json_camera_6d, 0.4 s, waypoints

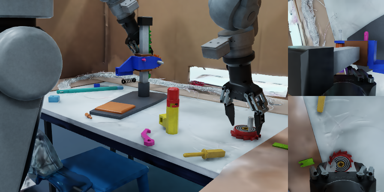R 248 77 733, 21 90 37, -56 -21 80, 75. L 19 -134 1124, 45 77 46, -74 60 -30, 32. Camera 272, 1 -97 -24
{"right": {"position": [0.248, 0.077, 0.733], "rotation": [-0.804, 0.375, -0.461, -0.557, -0.205, 0.805], "gripper": 0.075}, "left": {"position": [0.019, -0.134, 1.124], "rotation": [0.506, 0.203, -0.839, -0.739, 0.604, -0.299], "gripper": 0.032}}

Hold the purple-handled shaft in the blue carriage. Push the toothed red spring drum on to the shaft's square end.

{"right": {"position": [0.249, 0.078, 0.734], "rotation": [-0.803, 0.373, -0.464, -0.558, -0.201, 0.805], "gripper": 0.015}, "left": {"position": [0.019, -0.133, 1.124], "rotation": [0.507, 0.202, -0.838, -0.738, 0.604, -0.301], "gripper": 0.000}}
